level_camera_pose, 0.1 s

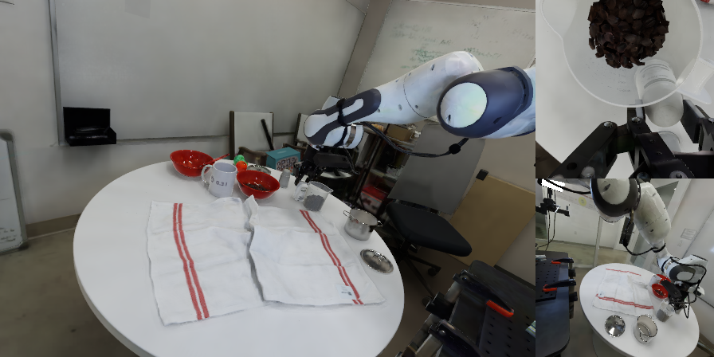R 238 411 925, -5 99 12, -92 0 -39, 35. Camera 473, 10 41 91, 97 -25 0
R559603481495599512408500461035

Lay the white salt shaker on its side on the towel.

R559600482495599513408500461000
